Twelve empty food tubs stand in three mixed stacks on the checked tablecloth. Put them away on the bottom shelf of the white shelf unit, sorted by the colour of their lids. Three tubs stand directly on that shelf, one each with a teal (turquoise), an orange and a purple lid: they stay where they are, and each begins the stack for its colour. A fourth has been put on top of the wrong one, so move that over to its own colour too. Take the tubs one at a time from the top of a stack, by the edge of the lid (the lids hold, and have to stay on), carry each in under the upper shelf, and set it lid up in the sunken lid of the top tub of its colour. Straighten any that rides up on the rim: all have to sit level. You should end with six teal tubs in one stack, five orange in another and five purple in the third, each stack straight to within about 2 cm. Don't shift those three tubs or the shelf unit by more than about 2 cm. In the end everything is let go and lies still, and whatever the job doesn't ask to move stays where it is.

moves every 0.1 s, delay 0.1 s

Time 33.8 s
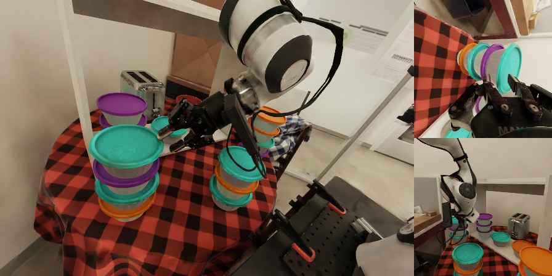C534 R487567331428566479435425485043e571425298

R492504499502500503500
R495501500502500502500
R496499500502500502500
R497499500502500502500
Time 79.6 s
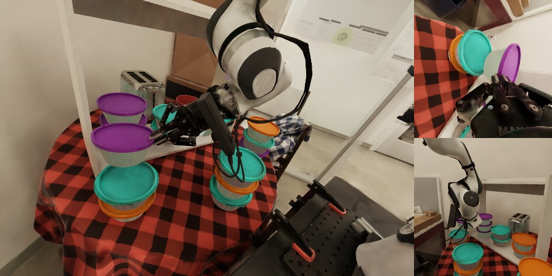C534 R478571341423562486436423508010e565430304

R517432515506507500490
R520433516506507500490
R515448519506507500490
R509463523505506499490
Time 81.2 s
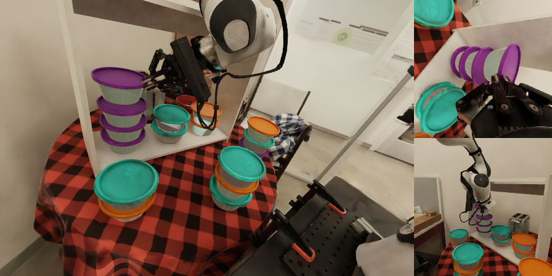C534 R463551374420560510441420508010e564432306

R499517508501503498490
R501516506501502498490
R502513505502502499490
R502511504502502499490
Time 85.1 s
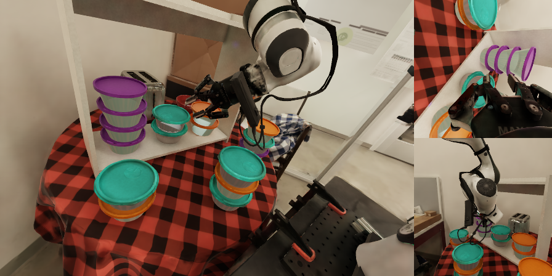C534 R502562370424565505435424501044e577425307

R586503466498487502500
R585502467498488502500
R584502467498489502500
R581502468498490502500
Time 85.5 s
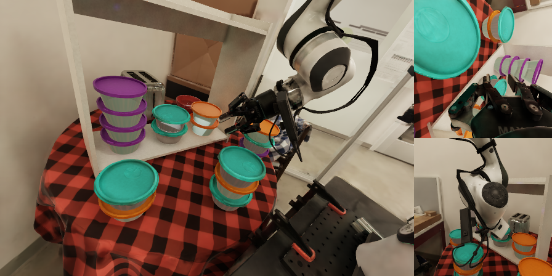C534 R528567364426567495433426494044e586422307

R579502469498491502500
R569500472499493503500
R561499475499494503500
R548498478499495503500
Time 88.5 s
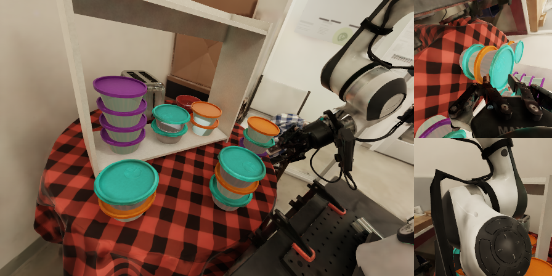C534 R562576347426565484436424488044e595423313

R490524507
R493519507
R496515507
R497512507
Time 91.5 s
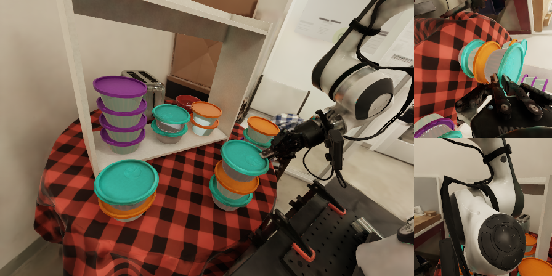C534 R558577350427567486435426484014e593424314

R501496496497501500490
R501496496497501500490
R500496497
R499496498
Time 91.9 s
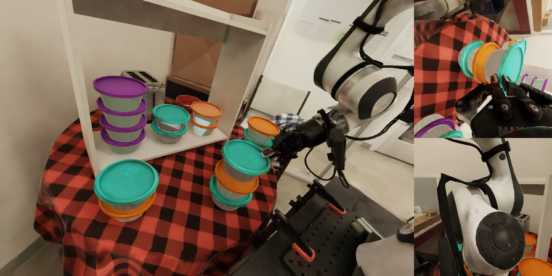C534 R559577349427567485435426485014e594423313

R498497499
R497498499
R497499499
R497500499
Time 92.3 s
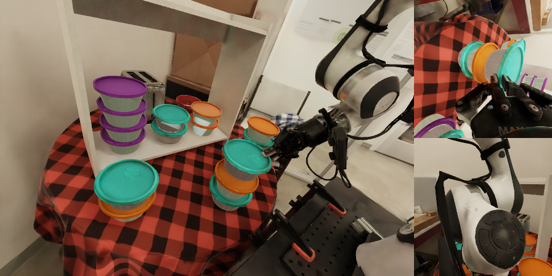C534 R559576349427567485435426487014e594423312

hold
hold
hold
hold
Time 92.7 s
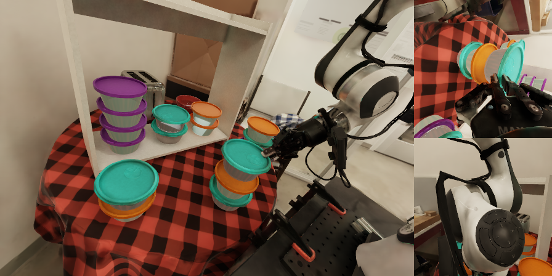C534 R559575349427567485435425486014e594423312

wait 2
R493498507500501500490
R485494513
R469486526500505500490
R454479538500508500490
R441475548501513500490
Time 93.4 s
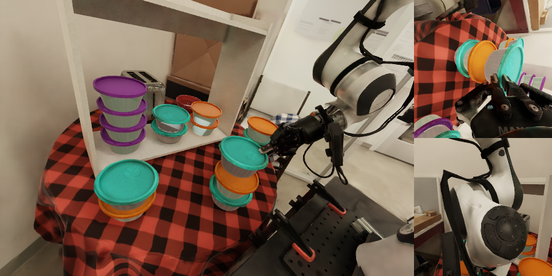C534 R555573352426566485435425488014e593423311

R436475553501516499490
R434479555501518498490
R435483555501520498490
R435490556501521498490
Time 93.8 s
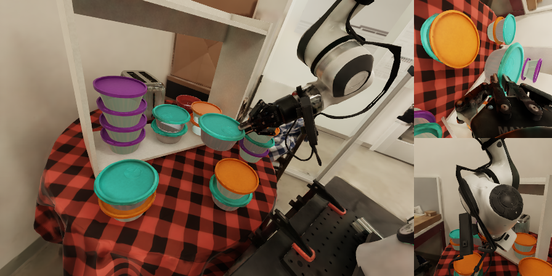C534 R537565366424565496435424497014e590422308

R436496556501522498490
R440506553500520498490
R444514550500518497490
R450520545499515497490
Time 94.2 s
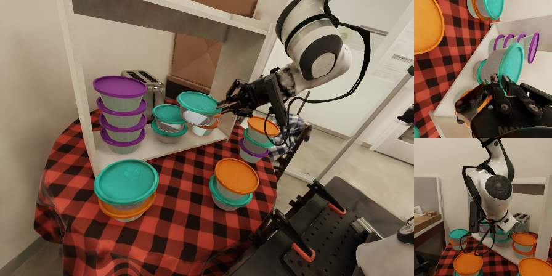C534 R519560381424564511437423509014e584423308

R455522542499513497490
R460523537499511497490
R465522533500510497490
R469521528500509497490
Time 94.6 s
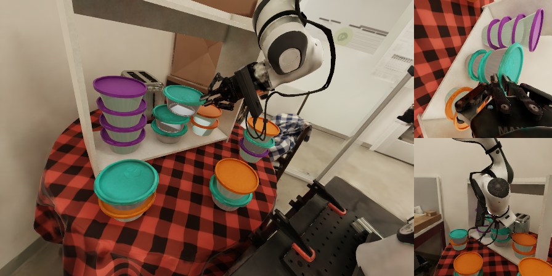C534 R506562391426565519437424516014e576429312

R472520525500507497490
R476520520499506498490
R480521517499505498490
R487524511499505498490
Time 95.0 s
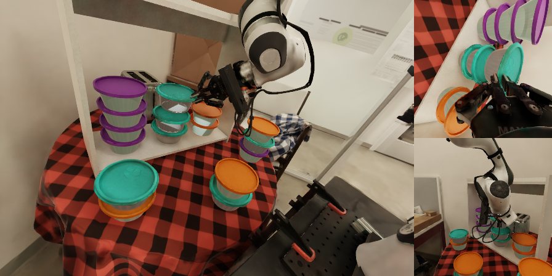C534 R499564398427565522438424518014e570433315

R492526507500504498490
R495526503500504498490
R497525501500503498490
R497523500
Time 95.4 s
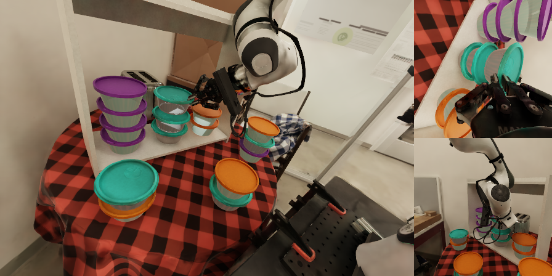C534 R497568399428565523438424521014e567436317

R498521500
R497517500
R496514500
R496511500
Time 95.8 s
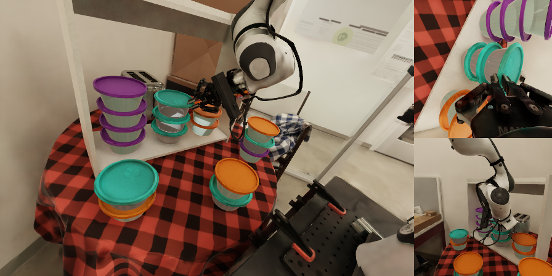C534 R498571399429566523438425523014e566438318

R496510500
R497509500
R499508500
R500504501501500499530
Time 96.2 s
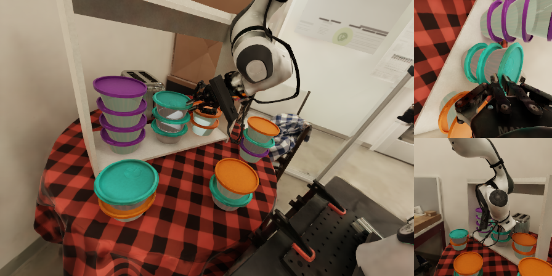C534 R497573399429566524438425522014e565439319

R502502502501500499530
R503502501500500499530
R502501501500500500521
R501499500500500500511
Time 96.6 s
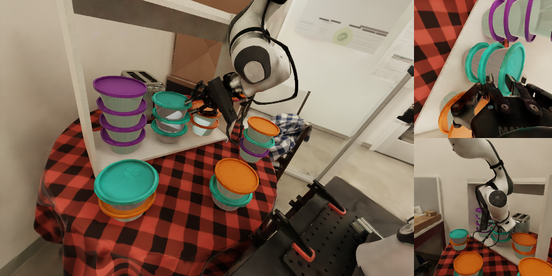C534 R497574399429566525437425521037e564440319

hold
R500498500
R500498499
hold
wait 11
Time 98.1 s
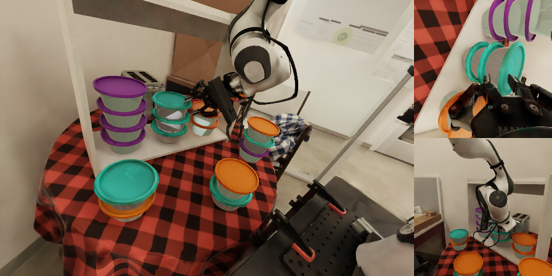C534 R497574400429566525437425521043e564440320

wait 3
R508494496
R516488494
R533482493500501500500
R547478494500502500500
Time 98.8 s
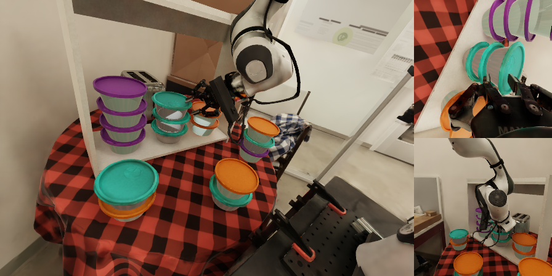C534 R498573399430566525437425521043e566438319

R565479495500503501500
R577481496500504501500
R583485495500505503500
R584488494500506504500
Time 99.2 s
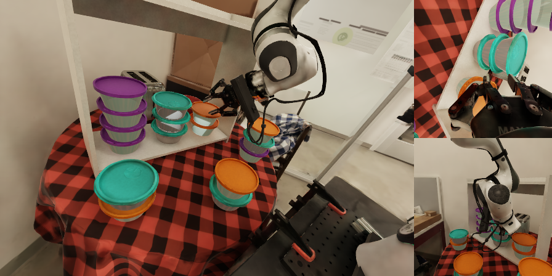C534 R517569399433568529437427525043e574432317

R582491494500507504500
R581492494500507504500
R579493494500507504500
R578494495501508504500
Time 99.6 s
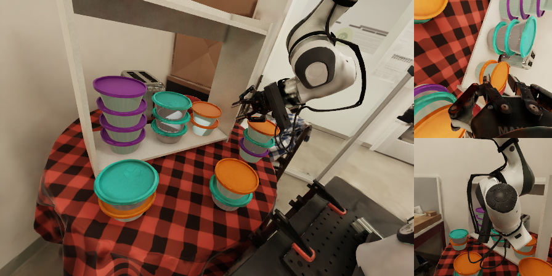C534 R543568398435568535439427531043e584427315

R578496496501508504500
R578497497501508504500
R576499498501508504500
R574501499502507504500
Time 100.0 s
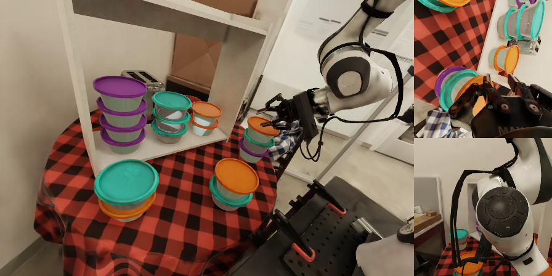C534 R568569397439567541443426537043e593424315

R565501499502506504500
R557502500502504504500
R546503501501503503500
R539504502
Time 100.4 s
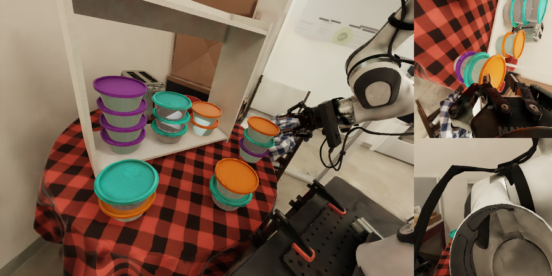C534 R588569396440565546448424540043e599424316

R531506502
R527506503
R519505504
R513504505
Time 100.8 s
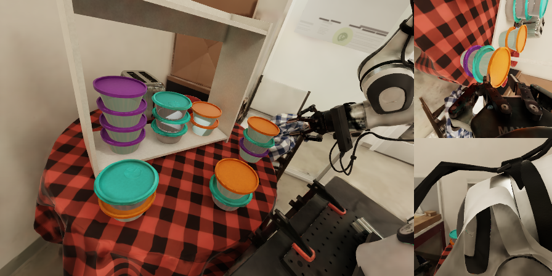C534 R597570395441565547449424541043e602425317

R508503507
R505502508
R505502508
R505502508
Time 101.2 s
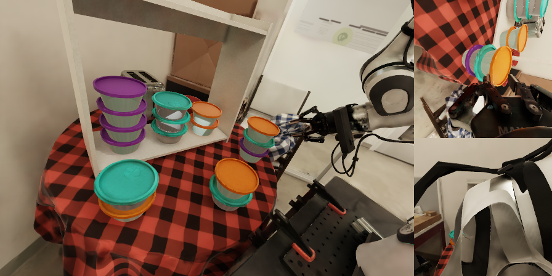C534 R598570394440565547450424541043e602425318

R505502507
R504503505
R502502503
hold
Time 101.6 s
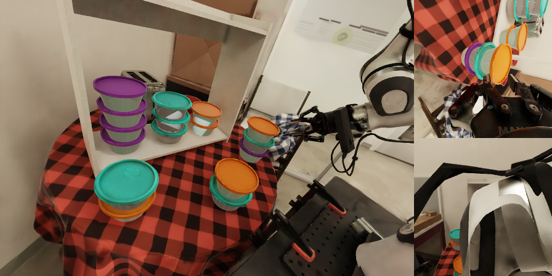C534 R599571396440564547449423540043e602426320

hold
R498499499
R498498499
R498498499
R498498499
R498498499
R499498499
R499498499
R500498499
R500498499
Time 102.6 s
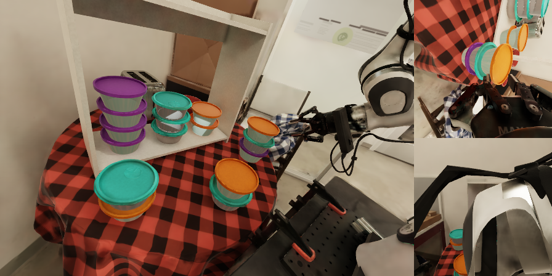C534 R599571397439564547449423539043e601427321

R500498499
R500498499
hold
hold
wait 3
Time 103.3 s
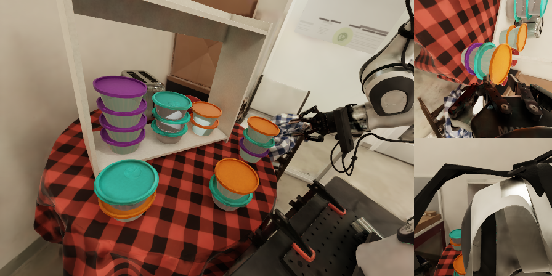C534 R599571396439564547450423540043e601426320

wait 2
R497510503
R493518506500501499500
R487528511
R483536515
R485534516
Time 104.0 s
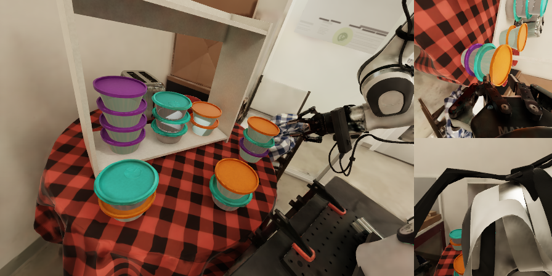C534 R597573396440564547451423541043e600427321

R487532517
R489529518
R492522516503499499500
R495518514503499500500
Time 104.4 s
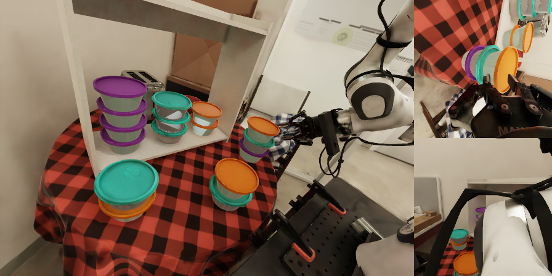C534 R593579399440566546450425543043e596431327

R497514511503499500500
R498511510504500500500
R498509509504500500500
R498508508504500500500
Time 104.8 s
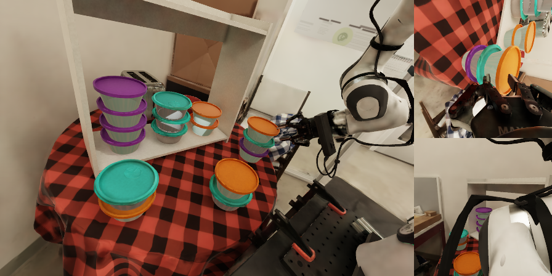C534 R593581400440566546450425543043e595433329

R498508507503499500500
R499508506
R500507505
R501505503
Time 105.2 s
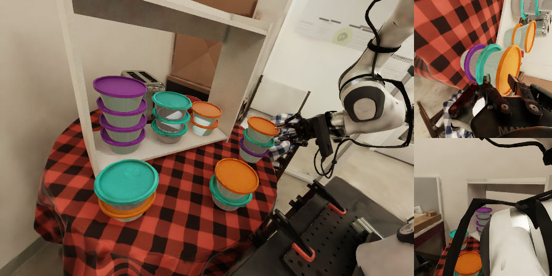C534 R592582401440565547450424541043e594435330

R502501502501501500460
R502499501501501500460
R501497500501501500460
R500496499500500500469
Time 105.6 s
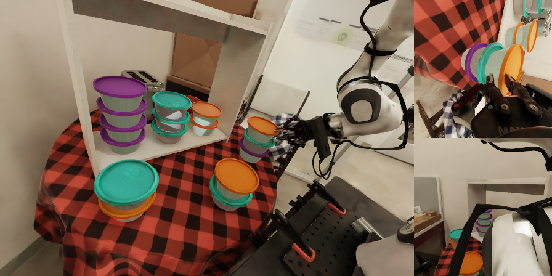C534 R592584402440565547449424540025e594436332

R499497499500500501480
R501500497499500500489
R501500497499500499489
R501500497499500499489
R501500497
R501500497
R501500497
R501500497
R501494497
R501489497
R500481497
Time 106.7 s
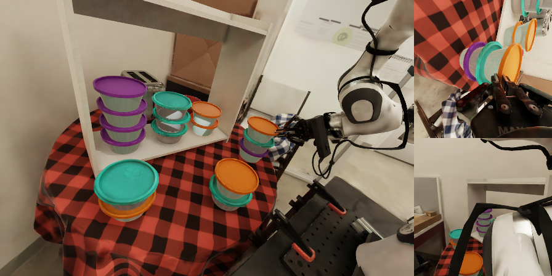C534 R592583402440564548450423540011e595435331

R499473497
R496474498
R495477500
R494483500500500503490
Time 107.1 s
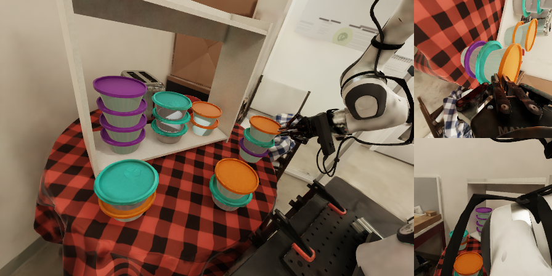C534 R594580402442566548448425540011e596433328

R495488500499500503490
R495490500499500503490
R496491500499500503490
R496491501
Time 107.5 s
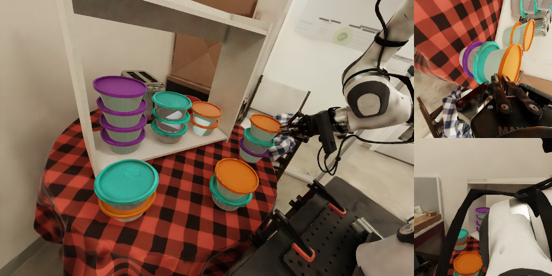C534 R593578401442566548448425540011e597431327

R496492501
R496495501
R497497500
hold
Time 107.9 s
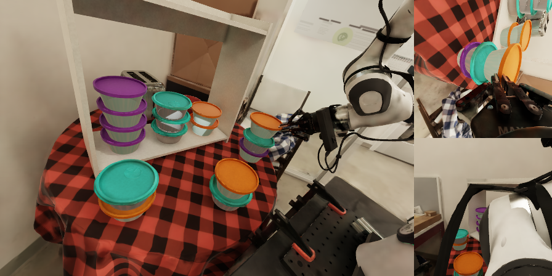C534 R592576402441565548449424541011e597430325

hold
hold
hold
hold
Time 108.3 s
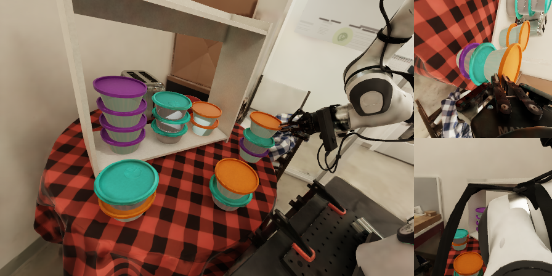C534 R592576401440564548450423541011e597430325

R501502501
R501502501
R501502501
R501502501
R501502501
R501502501
R501502501
R501502501
R501502501
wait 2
R501500502
R501500502
R501499502
hold
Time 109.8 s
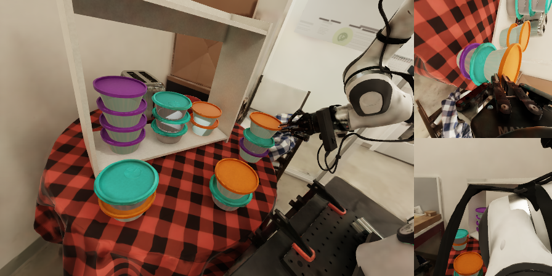C534 R592576402440564547450424541011e596430326

hold
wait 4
R490496495
R481492491500498500490
R461484484500496500490
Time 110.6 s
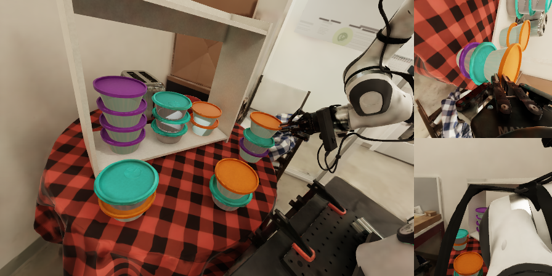C534 R592576402440564547450423540011e596430325

R445475476500495500490
R431469472500494500490
R424465471500494500490
R425467479500496500490
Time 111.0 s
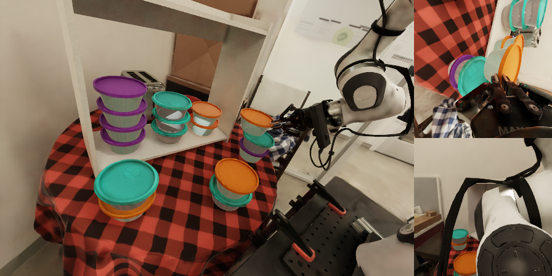C534 R577572398436564543447423536011e595427320

R430471488500498501490
R436479504
R440487517498504501490
R446495532498506500490
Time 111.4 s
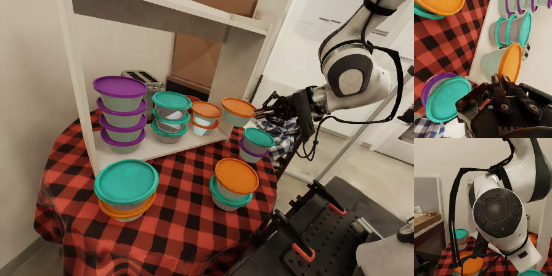C534 R556564396432562539446421530011e592424313

R450502542497508500490
R457509545497508499490
R463515544497509499490
R469517540497508498490
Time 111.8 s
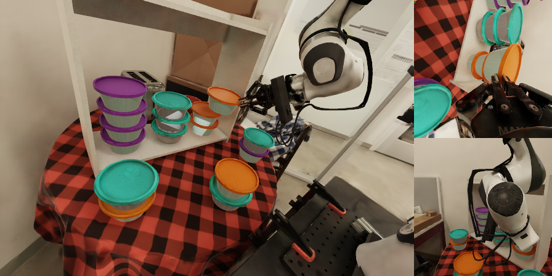C534 R542561407432560542449420531011e586426315

R473517537497508498490
R476515532496507498490
R478513529497507499490
R482513524497506499490
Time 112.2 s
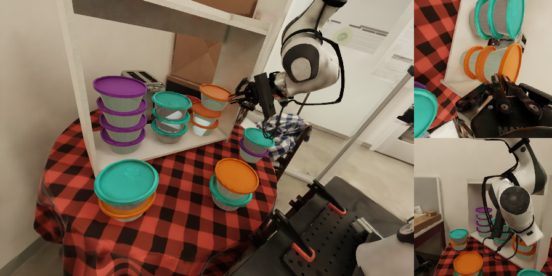C534 R535564417433560544449420533011e580432321

R484514519497506499490
R489517512497506499490
R492519506497505499490
R495519501497505499490
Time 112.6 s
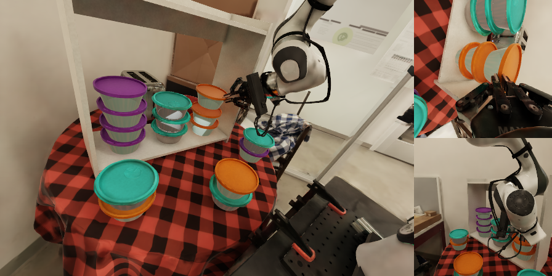C534 R532567423434561544449420533011e577436325

R495518499497505499490
R495515498498504500490
R495512498499504500490
R494508498499503500490
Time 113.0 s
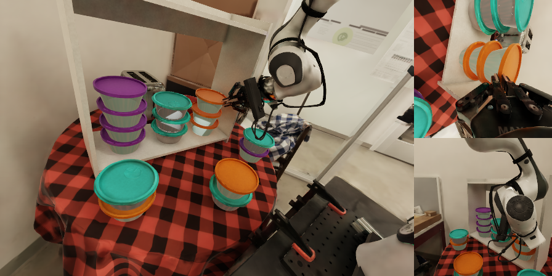C534 R532572423435562544449421536011e575438327

R494505498
R493502498
R493502498
R493502498
R493502498
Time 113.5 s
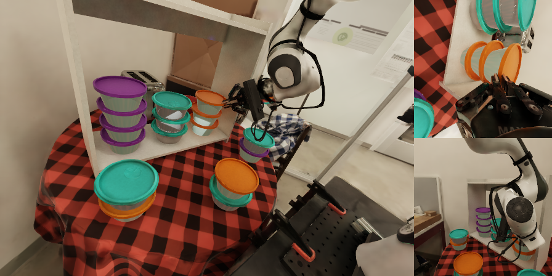C534 R533573423436562545450422536011e574439327

R494502498500502500533
R496502498500501499533
R499502499500501499532
R502502499500501499523
